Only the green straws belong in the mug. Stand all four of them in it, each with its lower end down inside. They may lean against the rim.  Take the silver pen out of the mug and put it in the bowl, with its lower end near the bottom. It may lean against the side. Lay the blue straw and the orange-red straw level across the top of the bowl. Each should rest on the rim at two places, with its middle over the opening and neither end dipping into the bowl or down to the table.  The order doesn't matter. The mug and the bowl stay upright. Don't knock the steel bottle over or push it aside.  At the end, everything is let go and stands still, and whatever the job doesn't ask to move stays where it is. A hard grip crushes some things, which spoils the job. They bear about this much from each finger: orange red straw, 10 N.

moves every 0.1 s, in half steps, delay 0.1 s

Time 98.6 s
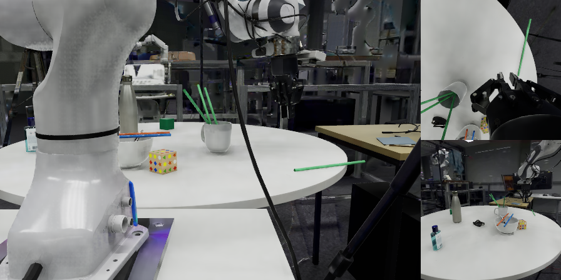C511 R561534499515599506542499409026e481416419

R599582427519510463500
R588578440516510471500e542530507
R579576449515510476500e548538513
R563564464510508485500
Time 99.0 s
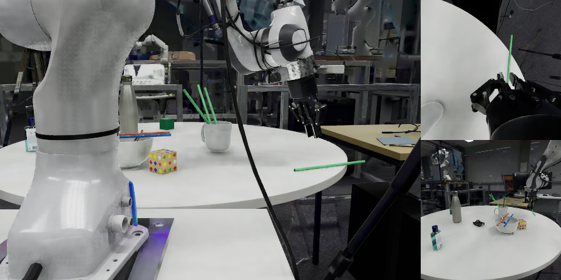C511 R575544490532594513541499409026e485418419

R549554474509508491500
R527534488507508496500
R513518500504508500500
R505506504504508500500
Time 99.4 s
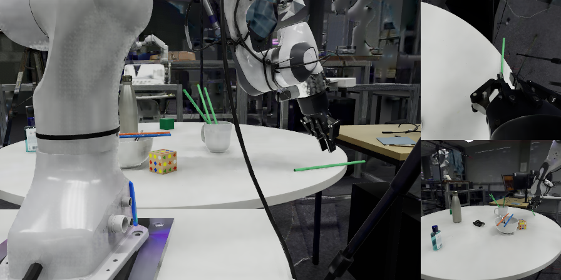C511 R582552485537592515540499408026e490422421

R504502507503506501500
R503502505503506501500
R503502505503506501500
R502504504503506501500
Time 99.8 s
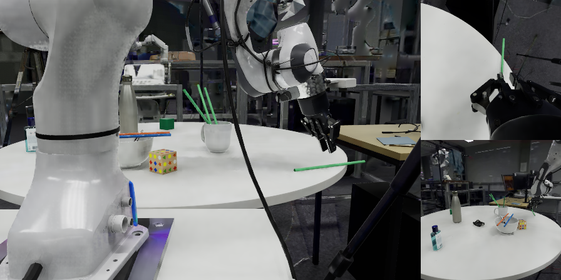C511 R582551485538591516539500408026e490423421

R501504502
R501506502
R501504502
hold
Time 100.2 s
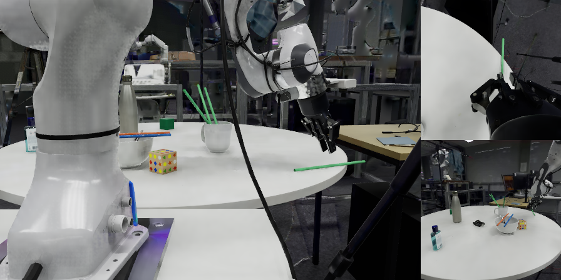C511 R582552486538591515537500407026e490423421

hold
hold
hold
hold
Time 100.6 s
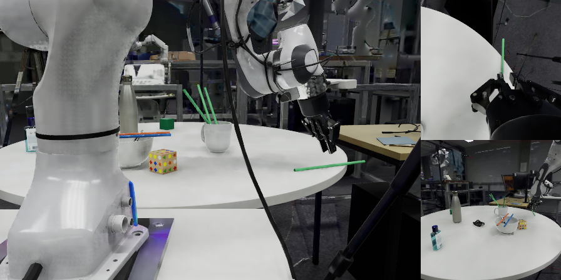C511 R583552486538591516537500407026e491423422

R500512500
R500524500
R501538502
R501548502
R502546504
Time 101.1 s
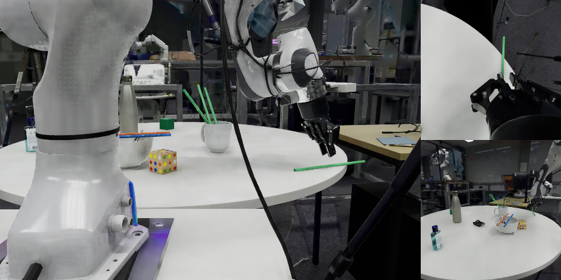C511 R582555486537591515537500407026e492425422

R503540505
R505528504
R505518504e513514502
R504512503
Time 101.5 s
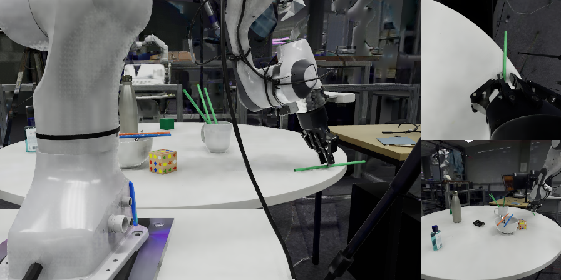C511 R582561486537591515538500407026e493428425

R504508503
R504504500
hold
hold
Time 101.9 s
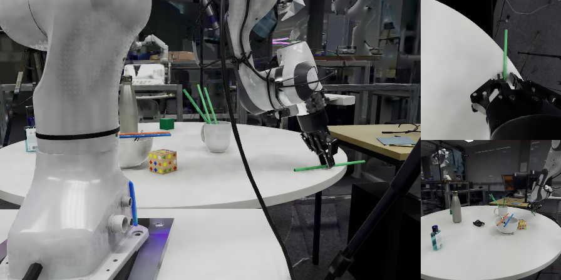C511 R582563486537591515537500407026e495429425

hold
R501500502500500500482
R501500502500500500482
R501500502500500500485
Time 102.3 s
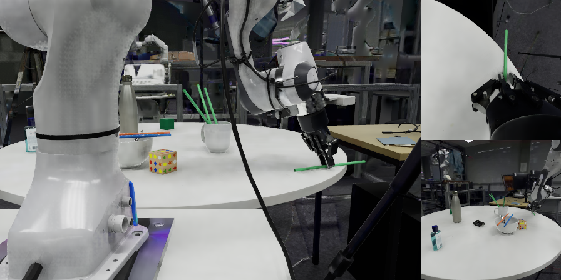C511 R583563486538591516537500407018e495429425

R500500500500500500495
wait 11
R489482506499500503500
R479464511498500505500
R449434527494504514500
